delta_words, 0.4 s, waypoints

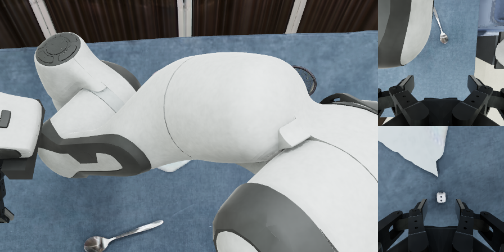R -190 813 389, 1 100 0, -18 0 -98, 45. L -253 566 207, -1 100 -3, 1 -3 -100, 85. Camera 868, 0 88 47, 100 0 0

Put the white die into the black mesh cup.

R right 2 down 25 ccw 2 open 1
